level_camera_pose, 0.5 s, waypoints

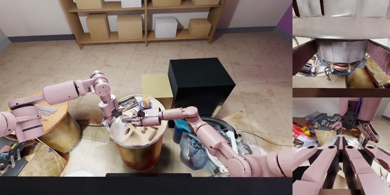R -117 618 374, -93 37 9, 10 -1 100, 0. L -181 699 411, 6 100 -6, -60 -1 -80, 81. Base. Camera 779, -1 76 65, 100 1 0
R471654343407537509510499600000 L455675353506600494440499420081 B500500500

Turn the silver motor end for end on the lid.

R470654343407537509509500600000 L455675354505600494430499428069 B500500502
